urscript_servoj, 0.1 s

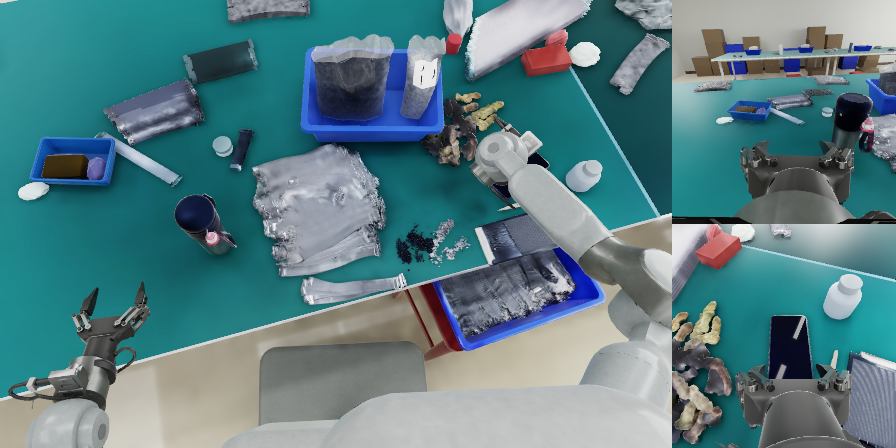R joints -4 45 -44 66 127 -2 69, 624 -455 33, 31 -43 -85, -82 -58 0, 89. L joints 126 -55 -68 -128 -49 12 -4, 338 439 190, 90 8 -42, 9 -100 0, 89. Camera 116 24 1035, 37 -2 -93, -5 -100 0
servoj([-0.0670, 0.7804, -0.7734, 1.1483, 2.2112, -0.0265, 1.2006]) # right
rq_move(2) # right
servoj([2.2051, -0.9575, -1.1905, -2.2399, -0.8510, 0.2034, -0.0643]) # left
rq_move(2) # left

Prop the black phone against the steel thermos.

servoj([-0.0728, 0.7856, -0.7726, 1.1361, 2.2095, -0.0258, 1.1908]) # right
rq_move(1) # right
rq_move(1) # left
